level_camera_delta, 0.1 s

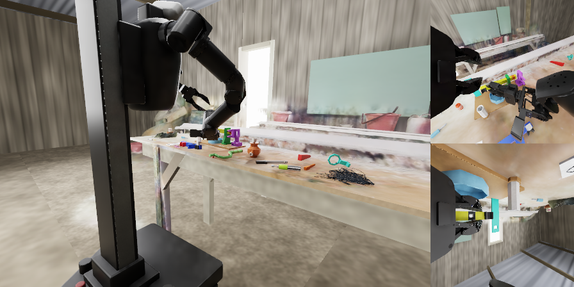R -1 173 1442, 9 1 100, 1 -100 1, 24. L -53 20 1385, 78 57 27, -58 82 -7, 38. Camera 258, 0 18 98, 100 0 0

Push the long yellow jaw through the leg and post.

R502500497500500500486 L500500500500500500501
